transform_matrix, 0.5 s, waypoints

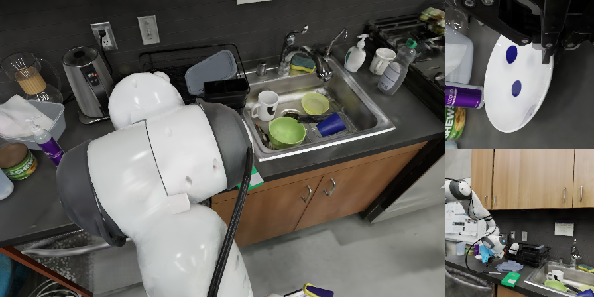R 609 125 166, 34 72 -60, -27 -54 -80, 4. Camera 0 19 927, 57 -21 -79, -34 -94 1
matrix: 0.903 -0.265 0.338 0.609 -0.429 -0.543 0.721 0.125 -0.008 -0.796 -0.605 0.166; gripper: 0.004

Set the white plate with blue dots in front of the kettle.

matrix: 0.895 -0.261 0.363 0.609 -0.447 -0.543 0.711 0.123 0.011 -0.798 -0.603 0.145; gripper: 0.000
